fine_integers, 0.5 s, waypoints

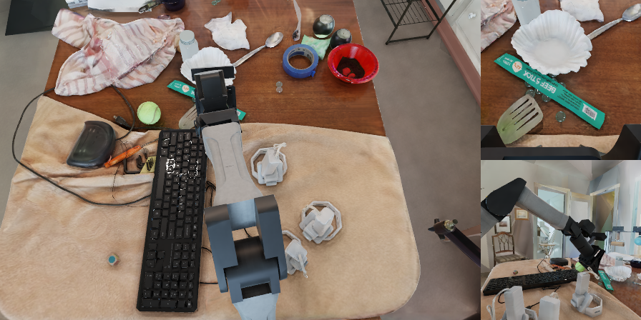R 575 -95 72, 68 -17 -71, -25 -97 -1, 44. Camera 155 -3 767, 38 -14 -91, -35 -94 0
57526,-9514,7249,27980,-3658,11572,4416

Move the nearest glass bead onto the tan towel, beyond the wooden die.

60672,-10172,3210,27722,-4153,11479,3144
